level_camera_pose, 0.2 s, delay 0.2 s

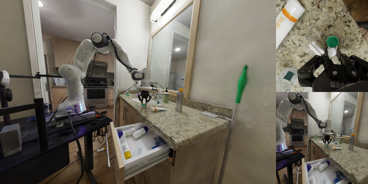R 70 214 736, -1 100 -1, -96 -1 28, 32. Camera 232, 1 13 99, 100 -5 0
R518553434499600499404499528032

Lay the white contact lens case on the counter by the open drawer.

R520555435500600501404500527000
